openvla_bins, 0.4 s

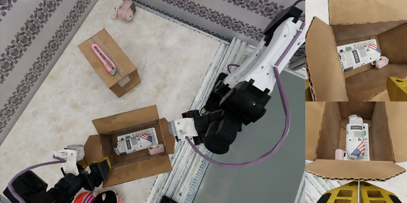R 77 100 556, -68 30 67, -23 -95 20, 0. L -179 188 537, 40 -37 84, 89 -7 -46, 67. Camera 767, -2 -21 -98

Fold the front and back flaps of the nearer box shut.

102 136 130 127 129 127 0 147 119 124 131 124 127 166
